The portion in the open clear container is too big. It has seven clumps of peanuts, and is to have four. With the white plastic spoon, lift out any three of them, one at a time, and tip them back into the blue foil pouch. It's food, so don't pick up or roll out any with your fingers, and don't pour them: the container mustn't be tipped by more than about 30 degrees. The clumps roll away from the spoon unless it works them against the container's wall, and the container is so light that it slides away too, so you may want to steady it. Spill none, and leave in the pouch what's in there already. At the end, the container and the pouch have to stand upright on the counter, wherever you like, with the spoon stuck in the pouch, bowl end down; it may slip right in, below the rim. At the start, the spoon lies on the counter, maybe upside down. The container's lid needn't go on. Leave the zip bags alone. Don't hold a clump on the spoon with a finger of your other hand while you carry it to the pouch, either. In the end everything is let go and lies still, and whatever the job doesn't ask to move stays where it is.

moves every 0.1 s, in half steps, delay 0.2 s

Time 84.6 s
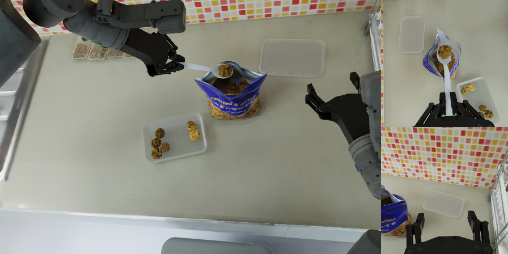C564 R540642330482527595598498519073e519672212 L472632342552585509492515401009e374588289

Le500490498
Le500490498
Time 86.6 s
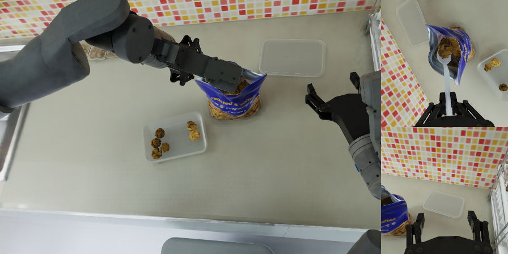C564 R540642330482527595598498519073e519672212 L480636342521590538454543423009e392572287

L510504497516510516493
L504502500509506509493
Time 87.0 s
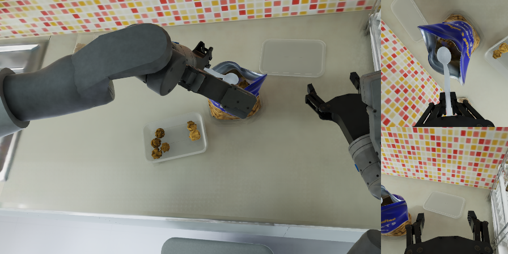C564 R540642330482527595598498519073e519672212 L482637341512586550439546435009e399567284

hold
L494484501494494499493
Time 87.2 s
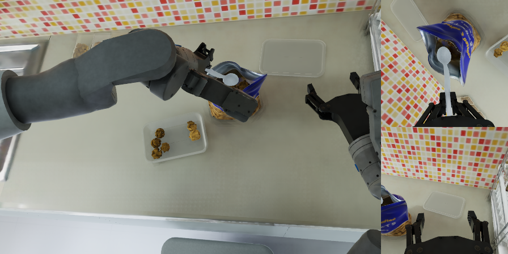C564 R540642330482527595598498519073e519672212 L482637341512585551439546436009e400567284

L490468503487486495493
L482440504481478490493
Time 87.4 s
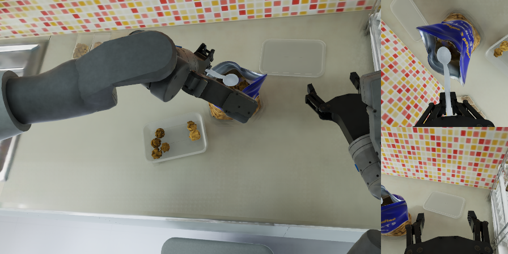C564 R540642330482527595598498519073e519672212 L482637341511586550439546435009e400567284

L474424503475472489493
L441430494479472488493
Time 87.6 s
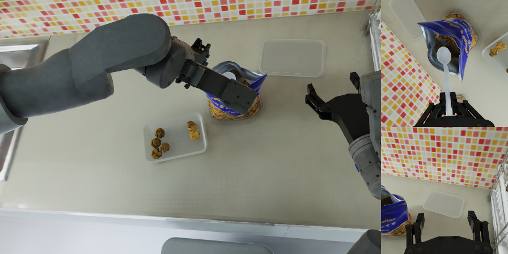C564 R540642330482527595598498519073e519672212 L480633341510589545444543429009e400566283

L413448481483476488493
L396480471479476490493e411468474
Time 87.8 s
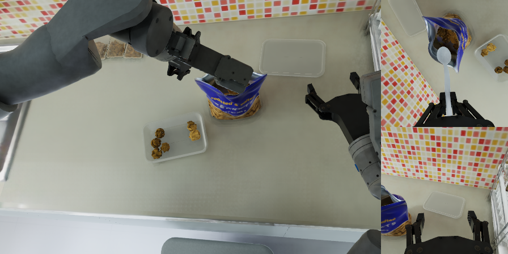C564 R540642330482527595598498519073e519672212 L477627340509592538452538420009e398563282

L396498469477476489493e414474471
L409534480475468489493
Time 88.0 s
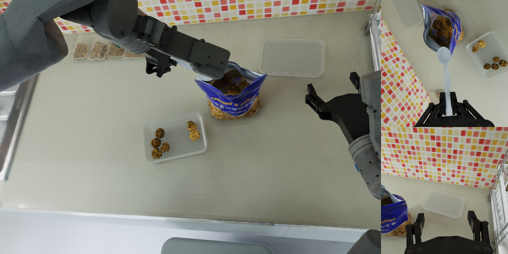C564 R540642330482527595598498519073e519672212 L468623337510594532461533414009e391561280

L428564484468462487493
L444588482462462486493
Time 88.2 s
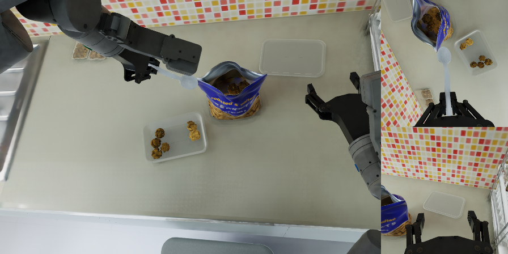C564 R540642330482527595598498519073e519672212 L458623335512596525471527408009e383559278

L446588486464462486493e457540513
L446588486464462486493e457538509
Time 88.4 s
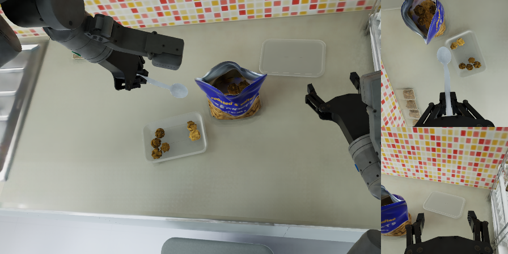C564 R540642330482527595598498519073e519672212 L452630333514598515485517403009e377563279

L440586487464462488493
L446582488466464488493
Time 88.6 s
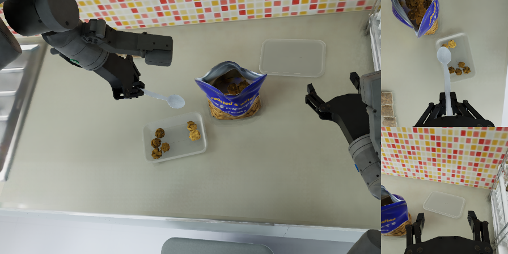C564 R540642330482527595598498519073e519672212 L447639331518598504498505400009e373567281

L455574489468468487493
L469552491479478490493
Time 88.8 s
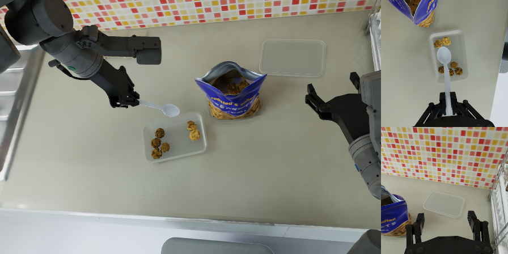C564 R540642330482527595598498519073e519672212 L442647330523597495511492401009e369572282

L477536494487486495493e488506497
L487520495492492497493e500488496
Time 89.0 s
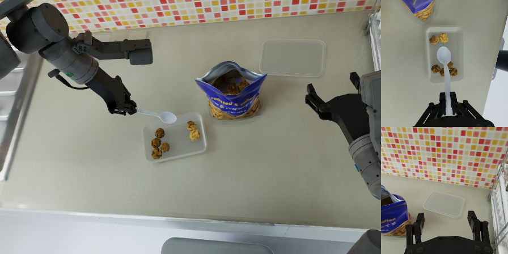C564 R540642330482527595598498519073e519672212 L437655329528595487522481404009e365577282

L486514500496494500493
L494506501
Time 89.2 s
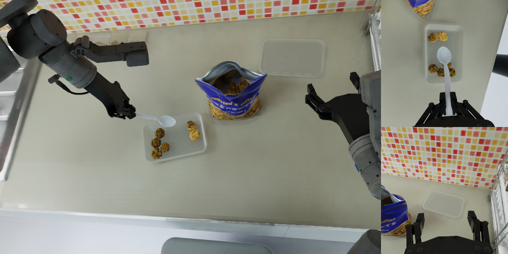C564 R540642330482527595598498519073e519672212 L436657328530594485524477406009e364577282

hold
hold
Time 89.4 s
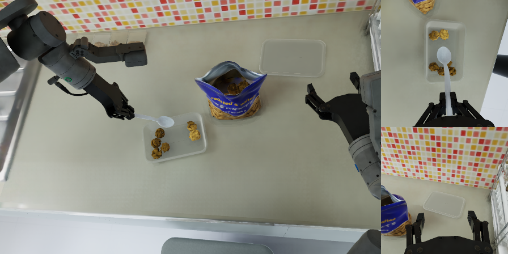C564 R540642330482527595598498519073e519672212 L436657328530594485525477406009e364577282

hold
hold
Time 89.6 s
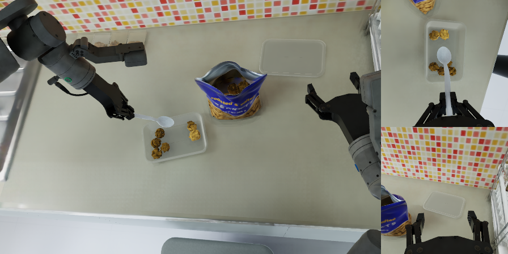C564 R540642330482527595598498519073e519672212 L435657328530594485526477406009e364577282

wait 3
L504520502
L511540505498498498493
L517558504
L521566504
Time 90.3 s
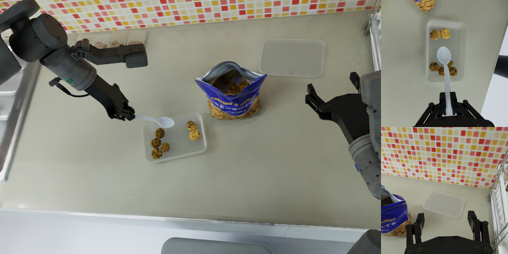C564 R540642330482527595598498519073e519672212 L436660328530594485526476406009e364579283

L516564502
L512556501
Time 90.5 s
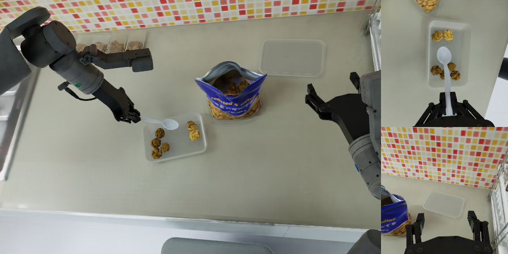C564 R540642330482527595598498519073e519672212 L437666329531594485527476407009e365582284

L508540501e515510508
L506528499e515502506
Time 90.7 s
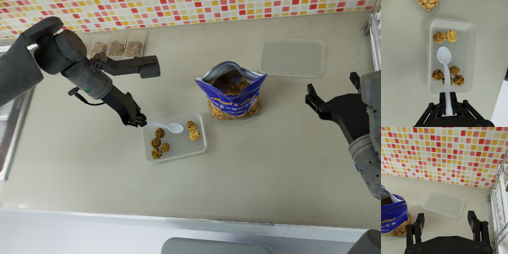C564 R540642330482527595598498519073e519672212 L438674329531594484527476407009e366586286

L517512510
L534502516
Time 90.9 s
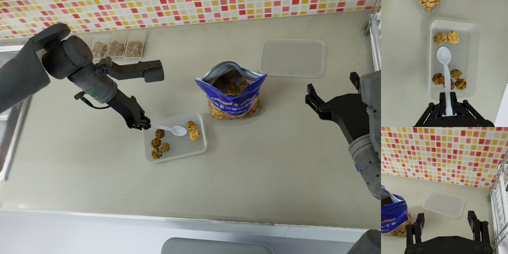C564 R540642330482527595598498519073e519672212 L439676329531594484527475407009e367586287

L544500517
L544500519
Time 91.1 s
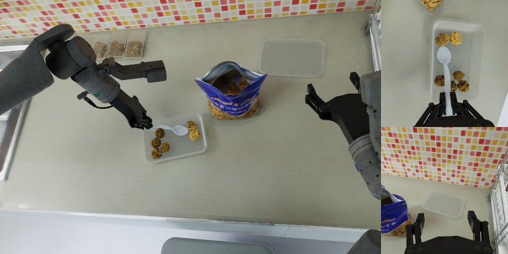C564 R540642330482527595598498519073e519672212 L442677331531594484527475407009e371587288

L528506513503502490493
L513514507506504479493
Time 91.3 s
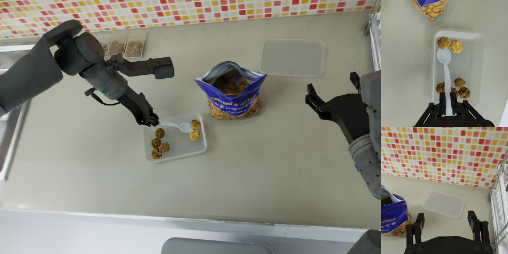C564 R540642330482527595598498519073e519672212 L445677332531594484527475407009e373587289

L498518504508504477493
L500518502510504477493
